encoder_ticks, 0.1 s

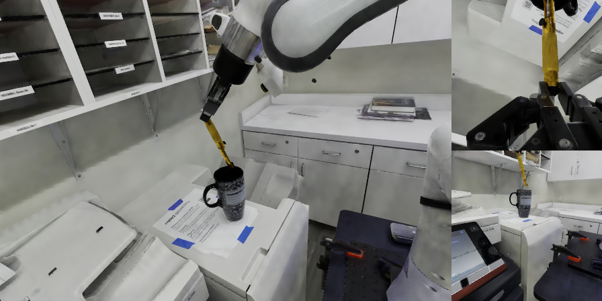R joints 3 -40 -7 -153 -6 152 -21, 486 -27 347, 61 -1 -79, -26 94 -21, 19. Camera 177 402 513, 48 -75 -46, -87 -47 -13
2082,1596,1974,309,1985,3783,1813,19

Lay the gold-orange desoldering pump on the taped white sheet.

2065,1663,2001,398,2012,3676,1918,0
